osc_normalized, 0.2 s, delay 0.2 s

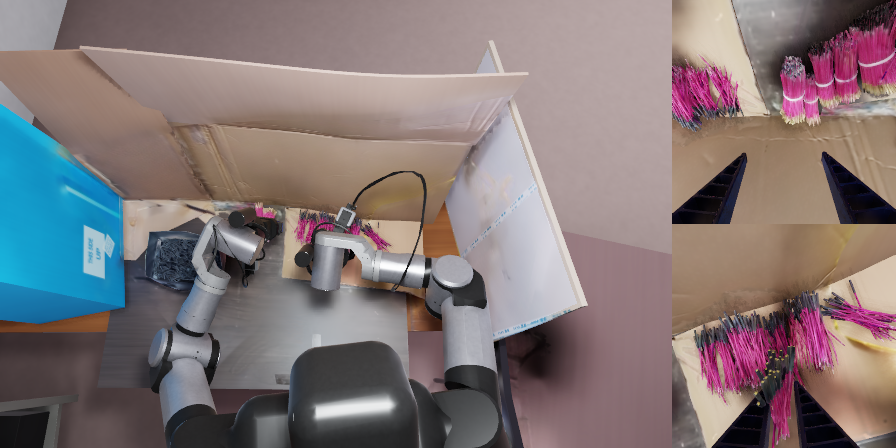R 462 -49 95, 47 -13 -87, -49 -86 -13, 22. L 529 149 131, 40 -11 -91, 25 97 -1, 70. Camera 124 -14 1261, 31 -3 -95, -12 -99 -1

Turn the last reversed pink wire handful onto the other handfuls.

[0.048, -0.027, -0.058, -0.022, 0.003, 0.031, 0.65, 0.000, 0.000, 0.000, 0.000, 0.000, 0.000, -0.35]
